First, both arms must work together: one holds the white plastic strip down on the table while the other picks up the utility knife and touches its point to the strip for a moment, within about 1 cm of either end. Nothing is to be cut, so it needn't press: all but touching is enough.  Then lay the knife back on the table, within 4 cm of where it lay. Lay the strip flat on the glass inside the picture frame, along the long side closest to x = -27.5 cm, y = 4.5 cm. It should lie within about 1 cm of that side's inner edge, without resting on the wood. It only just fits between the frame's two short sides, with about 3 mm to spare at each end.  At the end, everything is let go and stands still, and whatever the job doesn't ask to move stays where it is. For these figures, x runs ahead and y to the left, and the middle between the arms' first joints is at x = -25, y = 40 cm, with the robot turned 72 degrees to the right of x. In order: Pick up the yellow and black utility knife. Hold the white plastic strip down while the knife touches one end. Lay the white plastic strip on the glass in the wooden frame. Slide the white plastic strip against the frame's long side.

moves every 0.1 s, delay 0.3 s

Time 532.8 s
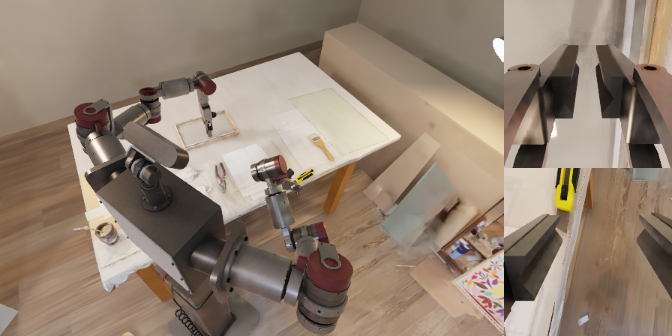C552 R546764434549577542562503422052e532725349 L440787533500600500540500409012e393690491

L504500491
L503500491
L502500494
hold
hold
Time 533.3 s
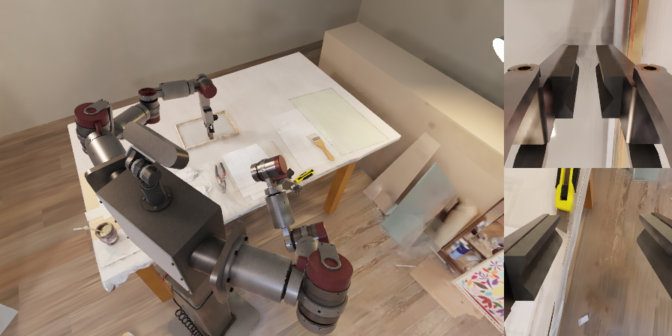C552 R546764434549577542562503422052e532725349 L442787528500600500540500408012e392690491

hold
L499491503
L499481505
L503469505
L505462504
L507463504500500499515
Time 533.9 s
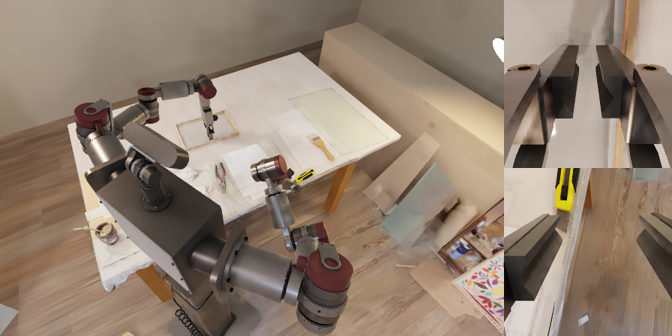C552 R546764434549577542562503422052e532725349 L442784529500600500540500408012e391689491

L507467503500500499515
L507469503500500500526
L507470503500500500518
L508471502500500499524
L507473502500500499515
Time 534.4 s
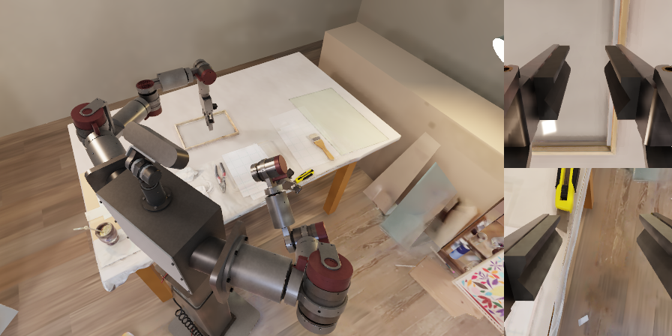C552 R546764434549577542562503422052e532725349 L443769531500600500540500409029e393681492

L505485501501500500509
L503495500
hold
hold
hold
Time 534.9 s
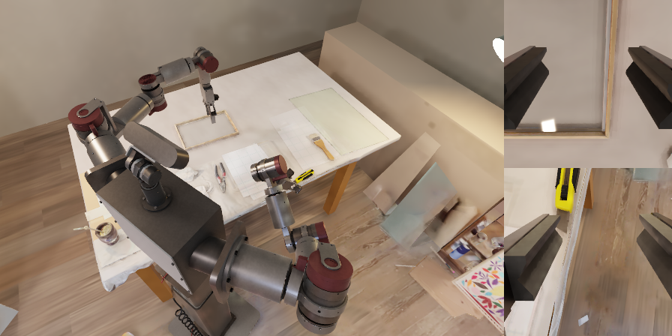C552 R546764434549577542562503422052e532725349 L446757532501600500541500409055e398675491

hold
hold
hold
hold
hold
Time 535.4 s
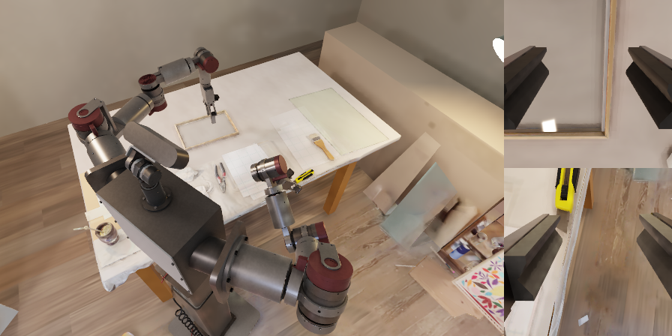C552 R546764434549577542562503422052e532725349 L446757531501600500540500408055e398675491

hold
hold
hold
hold
hold
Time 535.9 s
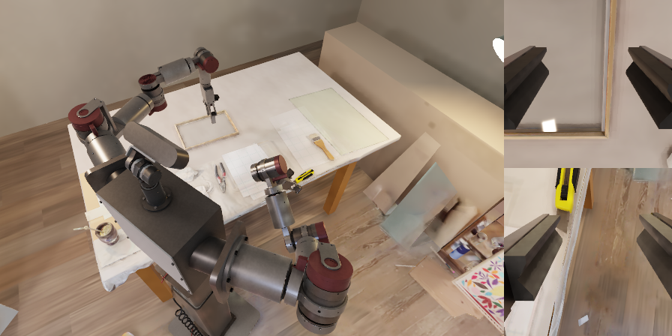C552 R546764434549577542562503422052e532725349 L446757531501600500540500408055e398675491

done
